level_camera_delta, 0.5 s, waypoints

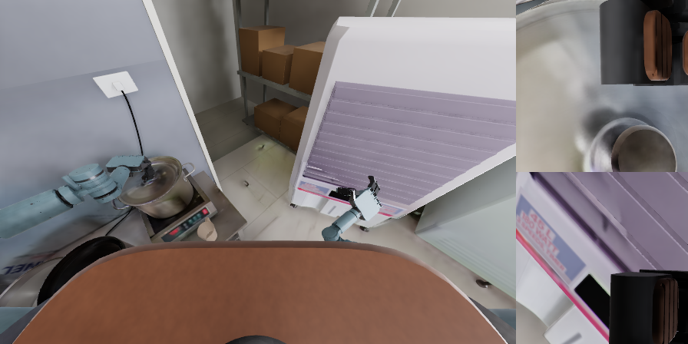R 457 620 398, -20 71 68, -97 -7 -22, 144, tips -79 -43 124, -125 -203 92, -100 -217 86, -14 -81 62, 5 -92 53. L -565 551 445, -12 96 -26, -70 10 71, 69, tips -75 70 111, -87 149 115, -63 162 113, -12 82 60, 8 92 54. Base. Camera 929, -1 77 64, 100 1 0

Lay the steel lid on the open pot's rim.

R500500500500500500501i500500499m500500500 L499514501500500500502t500500500i500499500m500500500r500500500l500500500 B500500500
